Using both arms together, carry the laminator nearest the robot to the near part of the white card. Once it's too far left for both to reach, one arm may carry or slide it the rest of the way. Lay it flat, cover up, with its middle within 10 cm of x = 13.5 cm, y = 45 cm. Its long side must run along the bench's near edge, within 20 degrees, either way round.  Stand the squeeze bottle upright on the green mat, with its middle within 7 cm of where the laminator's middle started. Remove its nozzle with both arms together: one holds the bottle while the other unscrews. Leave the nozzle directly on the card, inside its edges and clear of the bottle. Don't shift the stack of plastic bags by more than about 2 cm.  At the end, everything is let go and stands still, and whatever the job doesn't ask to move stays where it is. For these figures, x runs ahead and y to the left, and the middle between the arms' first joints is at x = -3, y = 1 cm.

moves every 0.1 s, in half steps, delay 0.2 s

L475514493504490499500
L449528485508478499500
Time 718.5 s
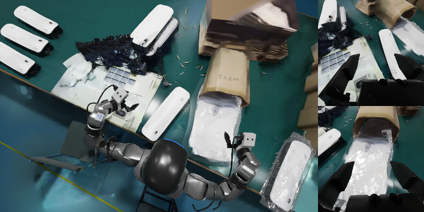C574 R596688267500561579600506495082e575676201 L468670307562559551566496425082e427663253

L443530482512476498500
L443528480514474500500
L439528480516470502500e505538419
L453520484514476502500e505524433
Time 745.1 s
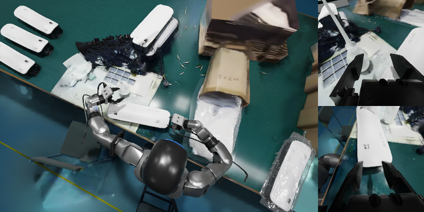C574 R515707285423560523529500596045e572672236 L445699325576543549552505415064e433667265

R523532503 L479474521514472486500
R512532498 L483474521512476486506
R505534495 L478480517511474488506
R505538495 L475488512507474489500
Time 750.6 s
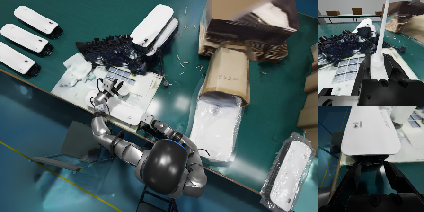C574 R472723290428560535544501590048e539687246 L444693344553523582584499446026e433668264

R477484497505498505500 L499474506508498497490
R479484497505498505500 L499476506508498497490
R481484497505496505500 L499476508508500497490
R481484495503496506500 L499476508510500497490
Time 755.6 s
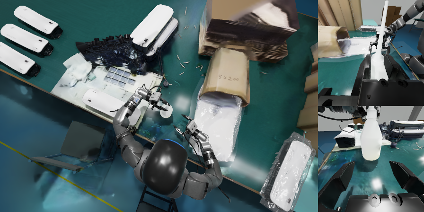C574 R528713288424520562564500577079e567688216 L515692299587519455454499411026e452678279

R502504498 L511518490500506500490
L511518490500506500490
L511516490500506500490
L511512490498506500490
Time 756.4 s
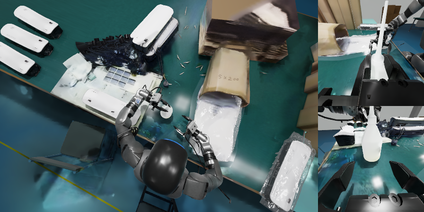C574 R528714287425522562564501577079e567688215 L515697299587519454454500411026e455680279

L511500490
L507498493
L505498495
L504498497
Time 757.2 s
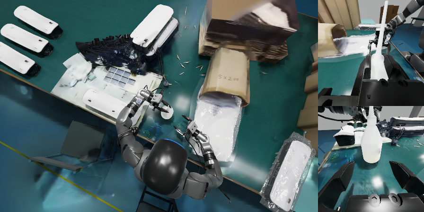C574 R528714287425522562564501577079e567688216 L516697298586519452451500413026e455680279

R478508519
R455516539
R462518532
R464524531
R457526538
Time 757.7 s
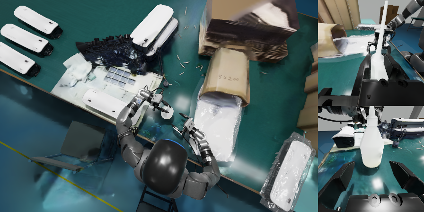C574 R523715291424520562563501577079e564690219 L516697298586519452451500413026e455680279

R462520532
R471520526
R465514527
R458506532
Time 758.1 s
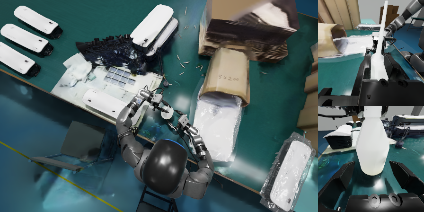C574 R517718297425522562564501577079e559692226 L516697298586519452451500413026e455680279

R465506527 Le497488505
R476506517 Le497486506
R481504511
R487500506502498500460
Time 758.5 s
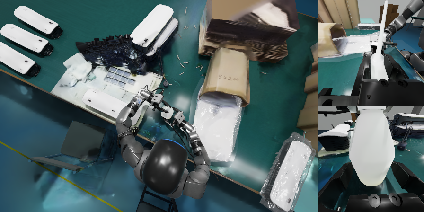C574 R511719302425522562564501577079e555692231 L516697298585520451450500413026e455679279

R492500503502500500460
R492498501502500500460
R492498501502498500460
R494498501500498500460
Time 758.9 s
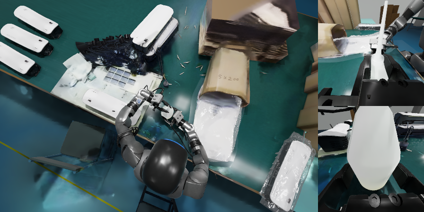C574 R510720303425522562564501577075e554692232 L517697298586519452451500413026e455679280

R494498501 L500500502500484500490
R492498501 L503500504500468500490
R496496501 L505498503500458500490
R500496502 L507496505500456500490
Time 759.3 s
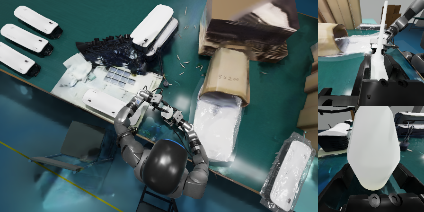C574 R510720303425523562564502577074e554692232 L516697298588519457456500410026e453678279

R498494502 L507496505500456500490
R500496502 L507496505500454500490
L505496505502454500490
R498496500 L505496505502454498490
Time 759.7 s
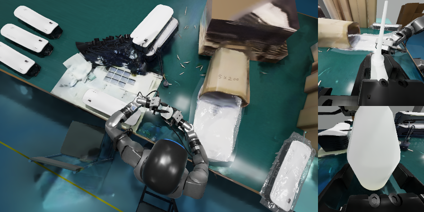C574 R510720303425523562564501577074e553692232 L516697299597520483482499402026e443676273

L505496505502456498490
L503496506502456500490
L501496504502456500490
L499496504502454500490
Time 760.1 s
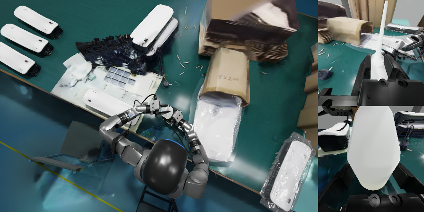C574 R510720303425523563564501576074e554692233 L516697301598519511511499401026e438674269

L499496504502454502490
L498496502505456503490e495522480
L498496502506456503490e501532482
L496496503506456503490
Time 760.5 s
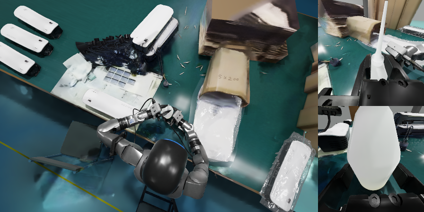C574 R510720303426523563565501576074e554692233 L516697302590520538539497408026e436674266

L496494503506456503490
L494494501505456503490
L494494501505456503490
L494494501506456503490
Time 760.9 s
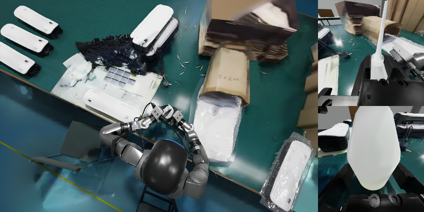C574 R510720303426523563565501576074e554692233 L516696303576520562563497423026e438680264

L494494501506456503490
L492496499505456505490
L494488499505472505490
L495482497506488503490
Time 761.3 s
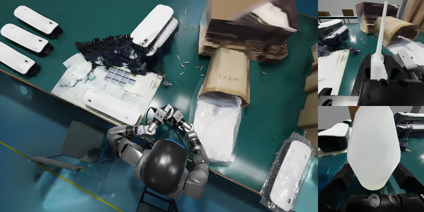C574 R510720303426523563565501576074e554692233 L515696304556521581583498444026e444688264

L497484496
R502506498 L500480498
R502506500 L500478500
L500478498
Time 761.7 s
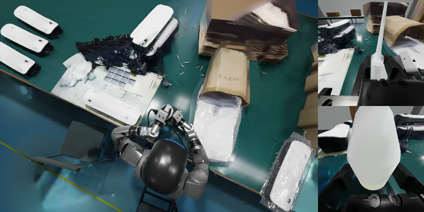C574 R510719303425522563564501577074e553692233 L514694304548521585587500451026e448691265

R511500507500506500490 L497484496
R511500507 L497488496
R509498505 L498494498
R505498503 L496498499
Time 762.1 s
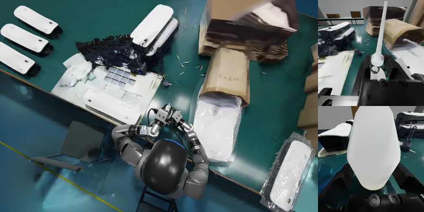C574 R509720302424523561563501578074e553692233 L515691304549519585587499450026e449690266

L496498499
L498498498
L497500496
hold
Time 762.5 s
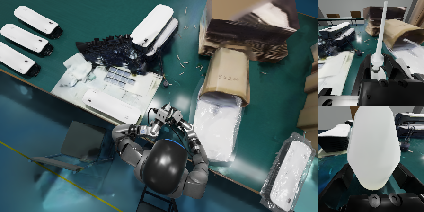C574 R509719303424522562563501577074e553692233 L514690304549519585587500450026e449690266

hold
hold
hold
hold
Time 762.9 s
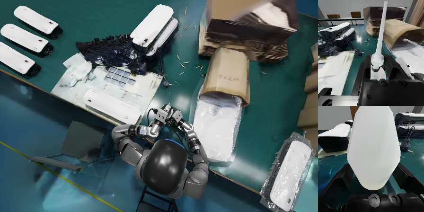C574 R509719303425522562564501577074e553692233 L514690304548519585587500451026e448690266

L473500512491498505490
L445498526483498508490
L434498531477500509490
R500500500500500500514 L436500533471498506490
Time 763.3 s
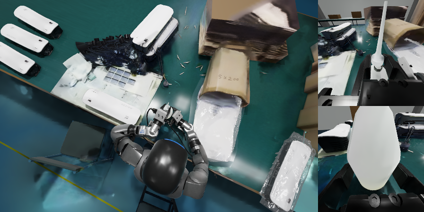C574 R509719303425522562564502577074e553692233 L511690305547522586587502452026e446687266

R500500500500500500508 L436506535467498509490
R500500500500500500506 L457504528474496504490
R502506498 L460508530475496506490
R502506498 L452514535471496508490
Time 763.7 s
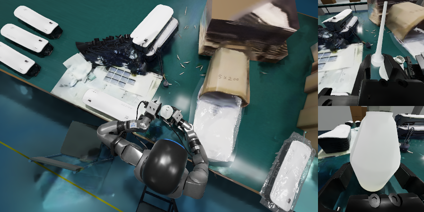C574 R509719303424521562564501577080e553692233 L499693310543540581587503452026e435673265

R502504500 L433522544464494515490
R502504498 L433520544463492513490e496454499
R511502490 L436518545463492511490e503474506
R520500483 L433520544463494513490
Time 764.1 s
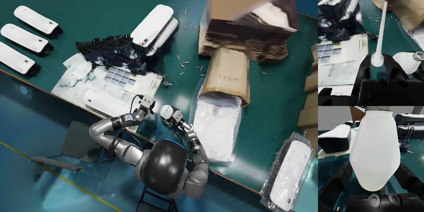C574 R509719303425521562564501577081e554692232 L490697315538558572588502452026e433661265

R523498477 L429522544462494517490
R523494479 L425532539460492518490
R523492479 L422544531456492520490
R525490478 L417552528455492522490
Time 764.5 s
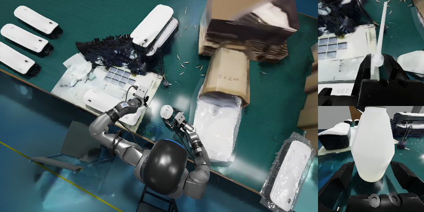C574 R513720300425523562564501577081e556692229 L480699323532574559588500453026e435659268

R523490479 L419556527461492522490
R520492481 L416564524465490521490
R516492486 L424556521472490518490
R516490488 L433554523476490517490
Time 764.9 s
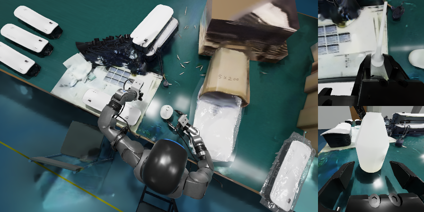C574 R518719296425523562564501577081e560692225 L470708328523589540589498454026e442662276

R518490485 L437560523476492515490
R516490486 L437560525478492515490
R518484485 L444550518488492514490
R520478483 L451542511495494511490
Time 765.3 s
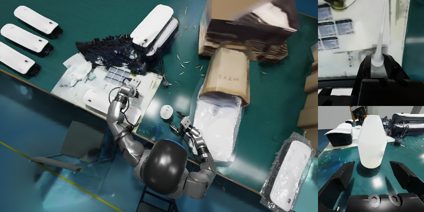C574 R521719293425523562564501577081e562691222 L463719332515596525590497456026e450664282

R520474485 L471528506501494504490
R516470486 L483518506
R513468490 L489506506502496500520
R511466492 L491498505502498500520
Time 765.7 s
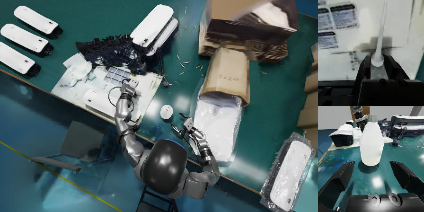C574 R524715291425523562564501577081e565689219 L457727333510597521590500457026e457667285

R509466495 L490470501502498500516
R509466495 L492444501
R508466497 L496428499507496495506
R508470497 L506432499513496490506
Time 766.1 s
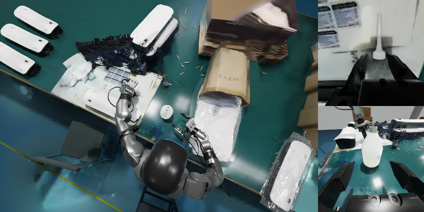C574 R526710289424522561563501578081e568687217 L456726333509597521590501457045e457667285

R508476499 L510440501514498488500
R506478499 L516450502514500486508
R506482501 L511456505512498488508
R506484501 L508462503511498488505
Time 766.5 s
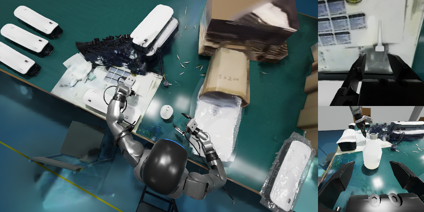C574 R526705288424522561563502578081e570685216 L455716332510596527590502457051e449662281

R508488503 L507466505509498489500
R508488503 L505470503509496491500
R508490503 L503472506509496493500
R506490501 L503472504509496491500
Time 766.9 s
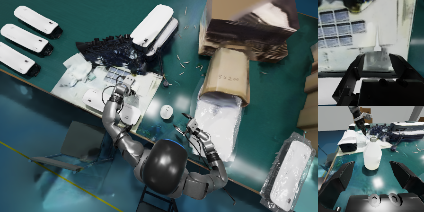C574 R526704288424522561563502578081e571684215 L455711332513594532590502457058e445660279

R506490503 L503470506509496491500
R506490503 L503476504507496491500
R506492503 L503482506505498493500
R506494503 L501486504503496494500
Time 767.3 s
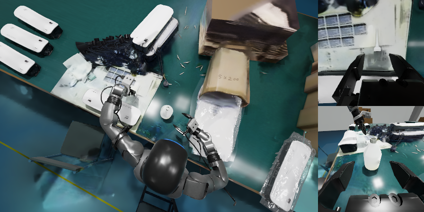C574 R527703288424522561563502578081e571684215 L456708332515592535590502457058e443659278

R506496503 L499488506503496495500
R508496503 L499488506503496495500
R506496503 L499488504503496495500
R505496503 L501490504
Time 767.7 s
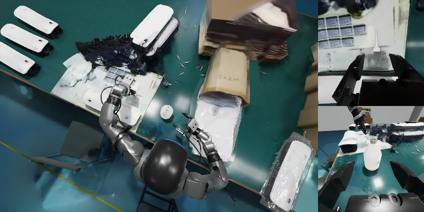C574 R527702288424522561563502578081e572683215 L456708332515592536590501457058e443659277

L501492504
hold
hold
hold
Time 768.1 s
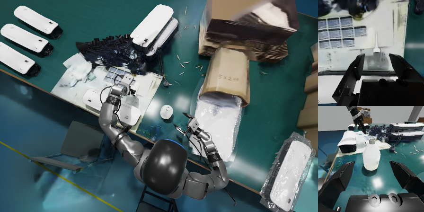C574 R527702288424522562563502577081e572683215 L456706333517591537591500458058e443658277

hold
hold
hold
hold
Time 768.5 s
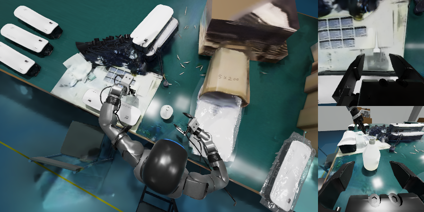C574 R527702288424522562564502577081e572683215 L456706333517591537591500458058e443658277

hold
hold
hold
hold
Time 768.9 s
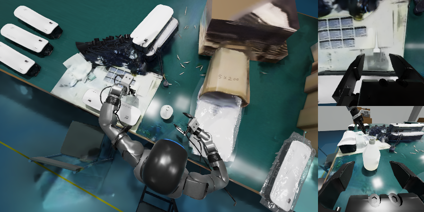C574 R527702288424522562564502577081e572683215 L456706333517591537591500458058e443658277

hold
hold
hold
hold
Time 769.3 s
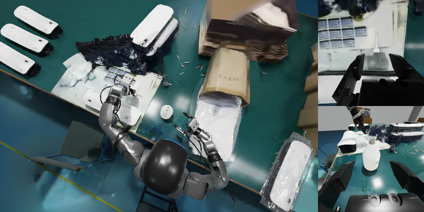C574 R527702288424522562564502577081e572683215 L456706333517591537591500458058e443658277

done
